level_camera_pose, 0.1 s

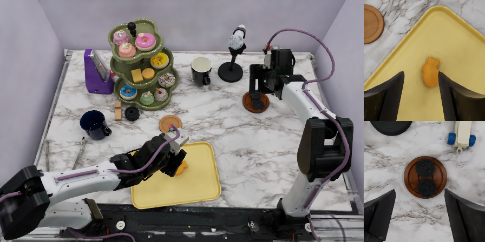R 298 823 639, -3 71 71, 100 0 4, 75. L -23 868 375, 55 59 59, 74 0 -68, 52. Camera 955, 0 86 51, 100 0 0
R574706410497571571600500504075 L494717344555559559574500432052

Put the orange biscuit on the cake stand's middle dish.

R574706410497571571600500505075 L495719343554559560574501433052
